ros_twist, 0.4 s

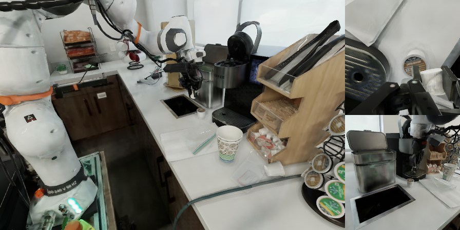R 591 163 145, 12 -11 -99, -37 92 -15, 29. Camera 199 -516 487, 32 80 -50, 91 -41 -9

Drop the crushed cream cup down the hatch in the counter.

twist: {linear: {x: -0.001, y: 0.113, z: -0.025}, angular: {x: 0.09, y: -0.09, z: -0.04}}
gripper: {position: 0.000}
